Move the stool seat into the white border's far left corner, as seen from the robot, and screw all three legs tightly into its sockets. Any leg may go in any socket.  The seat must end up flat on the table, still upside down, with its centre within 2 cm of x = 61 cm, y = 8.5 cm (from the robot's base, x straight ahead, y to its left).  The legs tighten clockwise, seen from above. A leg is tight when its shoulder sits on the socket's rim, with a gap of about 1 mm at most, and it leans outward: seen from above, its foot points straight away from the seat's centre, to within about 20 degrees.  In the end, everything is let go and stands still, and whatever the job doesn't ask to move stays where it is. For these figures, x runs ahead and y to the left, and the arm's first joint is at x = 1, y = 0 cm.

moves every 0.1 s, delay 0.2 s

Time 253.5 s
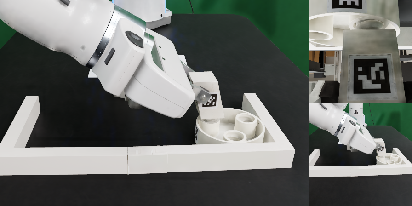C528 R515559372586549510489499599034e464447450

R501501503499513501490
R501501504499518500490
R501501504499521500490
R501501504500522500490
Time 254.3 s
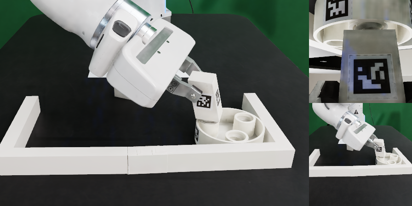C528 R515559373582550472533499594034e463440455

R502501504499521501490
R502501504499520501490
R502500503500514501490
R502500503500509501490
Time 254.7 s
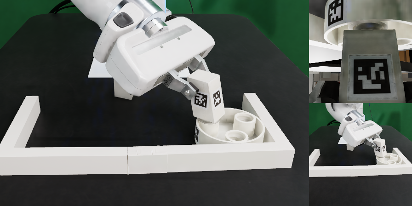C528 R516560374569550448560500580034e463438457

R501500502500504500514
R501501502500502500514
R500501501500500500512
hold
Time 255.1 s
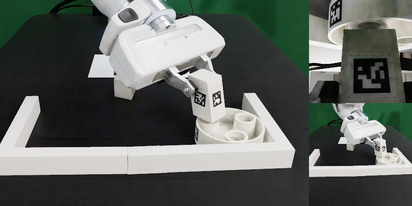C528 R516560375562550440569500572040e464437457

hold
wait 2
R498489503
R496478505
R496462505497495508500
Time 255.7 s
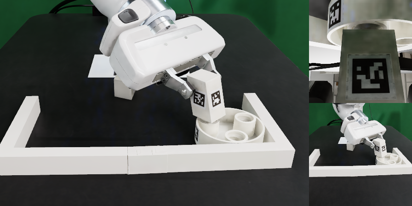C528 R516559375562550440569500572046e465436458

R498456505494490515500
R502471501490481527500
R504490501486473535500
R503505498486469536500
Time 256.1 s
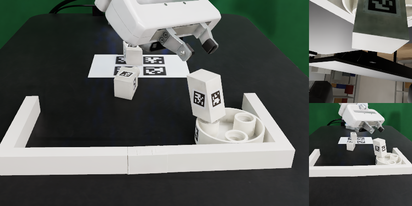C528 R515545376560556443559518579046e471426466

R500505496486468535500
R500504496488466534500
R503504497489465533500
R502506498492462531500
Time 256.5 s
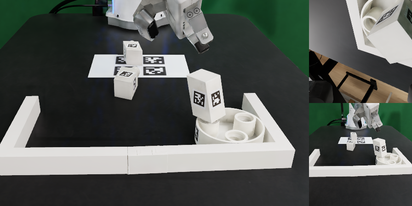C528 R516544376549574454498554584046e480424467

R500507498493461530500
R499507499495456529500
R502506499496454529500
R502506499499452527500
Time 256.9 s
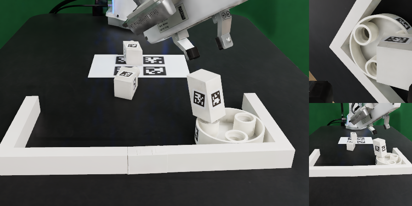C528 R517547375536587466434550557046e486424466

R500506498500452526500
R499505496502454522500
R500506496504454519500
R500507496506456516500
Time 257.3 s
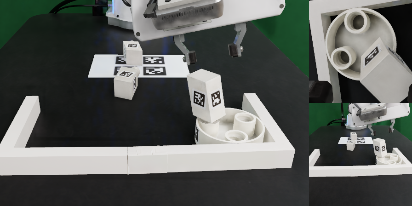C528 R518549374519597483402518494046e493424466

R500506496507458514500
R500504497506469510500
R500504498504480506500e486507491
R501503499502491502500e485504494
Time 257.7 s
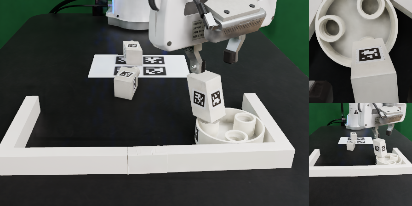C528 R519551374504600496420501440046e495427464

R498502499
hold
R504500501
hold
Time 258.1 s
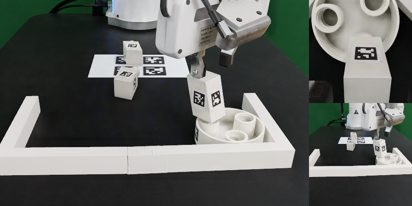C528 R518552373499600500431500427046e491429461

hold
hold
hold
hold
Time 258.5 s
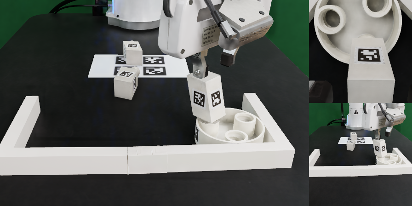C528 R519552373499600501431500427046e491429461

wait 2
R499506499
R499513499500502500500
R499520498
R499522498e488514486
R499516499e484511489
R498509498
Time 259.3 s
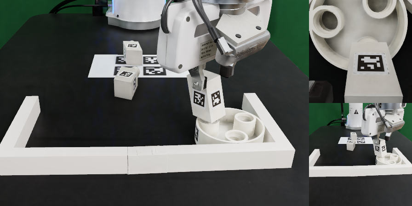C528 R519557373500600501430501428046e491431459

R499503499499500500479
R504500500499500500479
R500500500500500501489
R499500500500500500492
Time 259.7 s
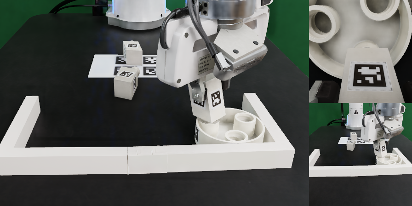C528 R518561373500600501430501428038e487434456

R500500500500500500492
R500501500499500500492
R500501500499511500490
R500501500500522500490
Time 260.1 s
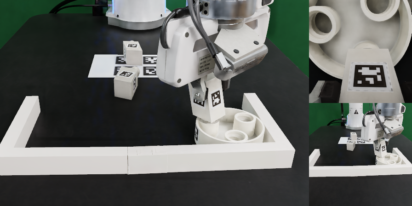C528 R518561373500600501430501429034e488434456

R500500501500536501490e506499501
R501500501500547501490e508499501
R500500500500551501490
R501500500500550500490
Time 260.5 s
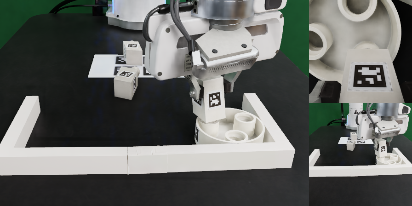C528 R518561373500600501411501454034e489434456

R501500500500550500490
R500500500500550500490
R500500500500550501490
R501500501500550501490
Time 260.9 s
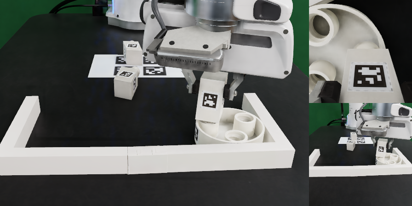C528 R518561373501600501408500539034e495434457

R501500501500551501490
R501500500500550500490
R500501500500550500490
R501501500500550500490
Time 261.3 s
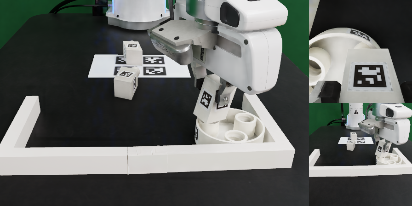C528 R518561373501600501453499588034e500434458

R501501500500550501490
R501501500500551501490
R501501500500551501490
R501501500500550500490
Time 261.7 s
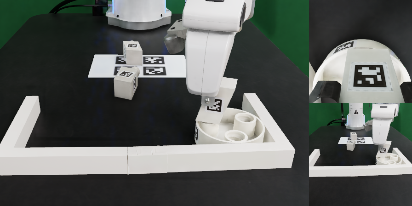C528 R518562373501600500536500593034e506434459

R501500499500550500490e510502502
R500501499500550500490
R500501499500550501490
R501501500501550500490
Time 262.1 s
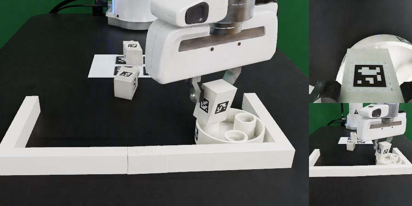C528 R518562373501600499591500541034e512435461

R503501500501550500490
R501501500500551500490
R501501500500551501490
R501501500500550501490
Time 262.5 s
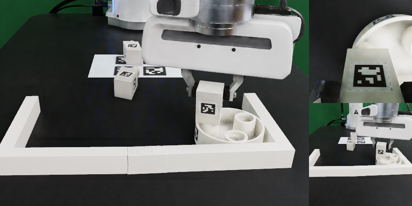C528 R518562373501600499594499466034e517436462

R501501500501550500490
R500501500501550500490
R501501500501548500490
R501501500500546501490
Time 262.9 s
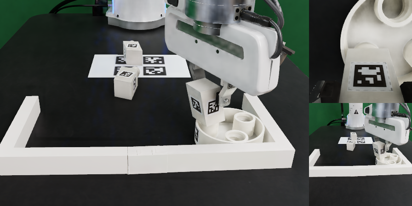C528 R518562373500600499552499415035e523438464

R501501501500540501490
R501501501500535500490e507504502
R501501500501528500490e504503501
R500501500501522500490
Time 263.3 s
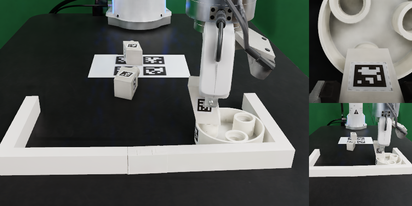C528 R518562373499600500486499401035e529441466

R500501500500516500490
R501501499500511500490
R501501500500506500490
hold
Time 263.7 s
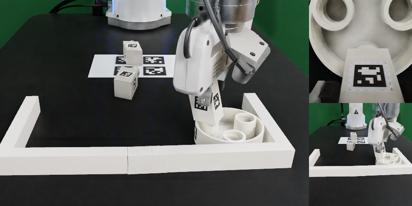C528 R518562373499600501452500412035e530441466

hold
Re506504502
Re506504502
hold
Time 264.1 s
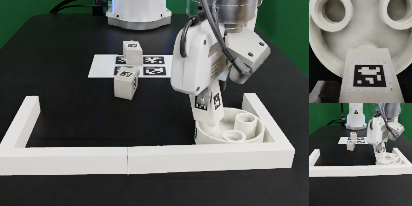C528 R519562373500600501449501414035e531442467

hold
hold
hold
hold
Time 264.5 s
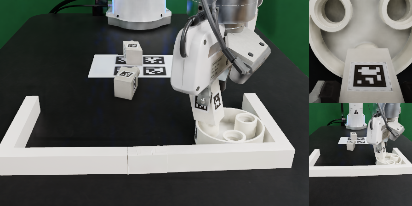C528 R519562373499600501449500414035e532442467

hold
R500501500499500500514
R500501500499500500514
R500501500500500500510
hold
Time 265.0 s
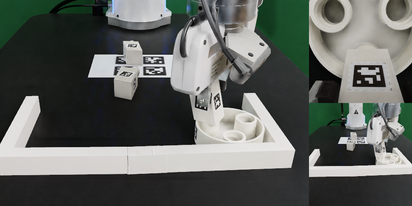C528 R519563373499600500449500414042e532443467

hold
hold
hold
hold
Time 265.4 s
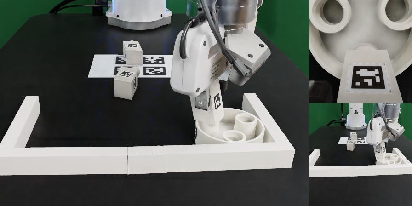C528 R519563373499600501449500414047e532442467

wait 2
R500488501
R500477500
R491464508509485498510
R481461515518470496510
R470469517523463490506
R470480515524460486500
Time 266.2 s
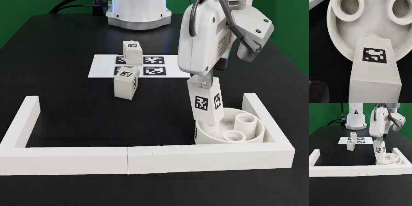C528 R517553376500600509464508407054e529438469

R472493518524459482500
R473494516523460479500
R472493516522463474500
R471494515522465472500
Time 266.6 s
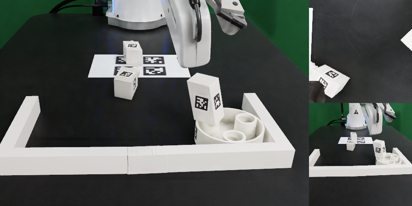C528 R506545383505591540518539410057e517435463

R471501515521468468500
R472505515521470466500
R472516515520475465500
R473524513519479466500
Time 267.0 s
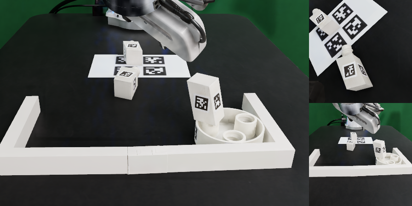C528 R493544392511565575582537456057e506446450

R481536508513486475500
R487543503508492484500
R496533499503496493500
R498522499
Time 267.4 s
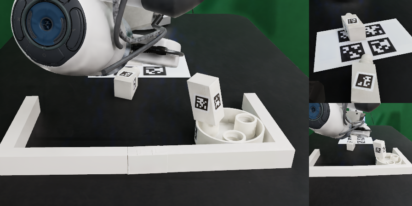C528 R483556398513540591599503484057e496464440

R499508497
R499501498
R499500498
hold
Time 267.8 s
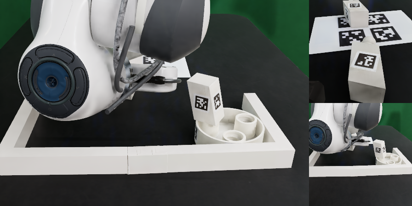C528 R483564398512537592599500487057e494473437

hold
hold
hold
hold
hold
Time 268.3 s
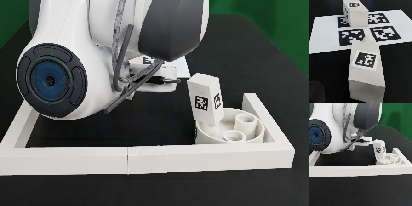C528 R483564397512538592599500487057e494473437

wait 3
R500505506
R501510511
R503518520
R504520523499500499500
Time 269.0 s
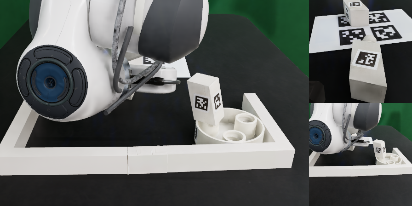C528 R483566398512538592599500487057e494472437

R504518521
R503514516
R502508510
R502505507
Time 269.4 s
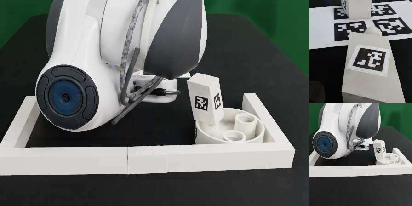C528 R484573406512538592599500487057e496471438

R501501503500501500460
R501500501500501500460
R501499501500501500460
R501499501500500500467
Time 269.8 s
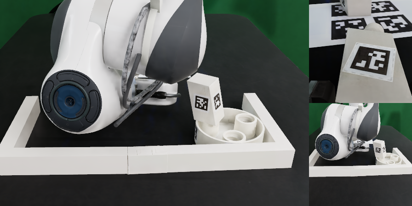C528 R484575409512538592599500487043e497470438

R501499501500500500467
R500499501500500500467
hold
hold
hold
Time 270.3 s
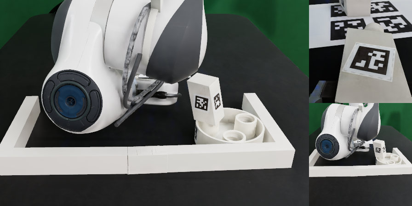C528 R484575409513538592599500486033e497470438

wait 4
R501489499
R501478499
R505460494496501504490
R509452490493500508490
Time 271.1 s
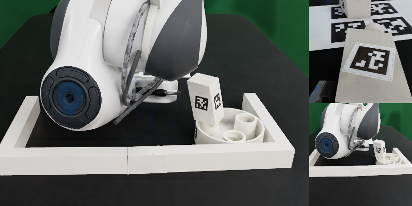C528 R484573409513538592599500486033e498467439

R516454484488500513490
R519462481486501516490
R521472477484502517490
R521473475483503518490
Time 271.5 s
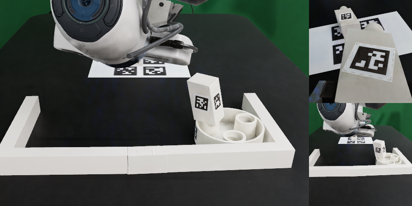C528 R489554402508551585598511484033e502452446

R524475470480504520490
R527477469478505521490
R529480467475506522490
R529482465474507522490
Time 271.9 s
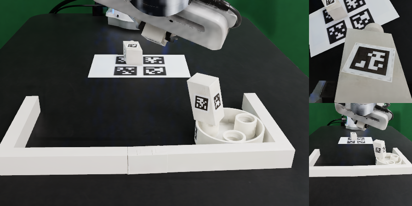C528 R500543390495574567591531472033e510441455

R532484462471509522490
R533487459469510522490
R534500459468510521490
R533510459467510519490e530517505
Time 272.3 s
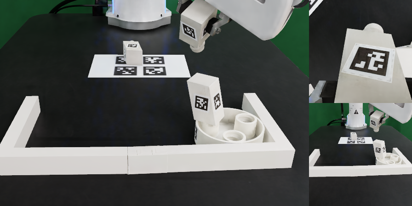C528 R511536377478589539576541450033e518435463

R522531468476507513490e525525495
R512542480485504508490
R502536490494503504490
R502524494
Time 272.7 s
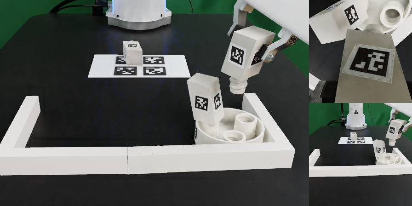C528 R526542361457590501558528424033e530442466

R502507499
hold
hold
hold
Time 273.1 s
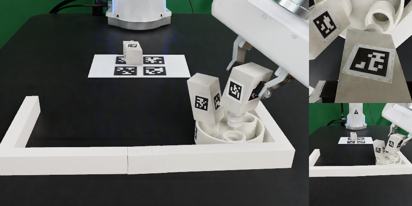C528 R526550359455589498556527422033e533448464

hold
hold
hold
hold
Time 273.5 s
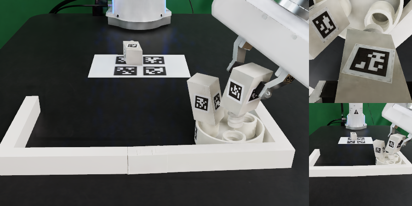C528 R526550359455589499556527422033e533448464

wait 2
R500505500
R501510500
R501515499
R501516498
R500514499
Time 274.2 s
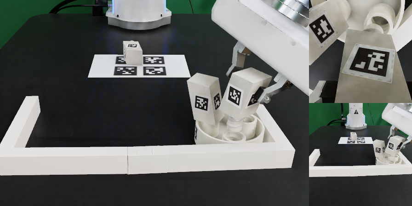C528 R526552359455589499556527422033e533449463

R501513499
R501509499
R501507499
R500503500
